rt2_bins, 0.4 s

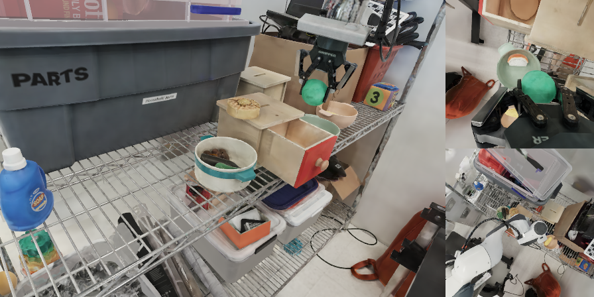R 697 -249 129, 5 3 -100, 96 28 6, 56. Camera 357 382 353, 61 -60 -51, -65 -75 10

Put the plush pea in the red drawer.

0 130 154 135 124 123 186 208
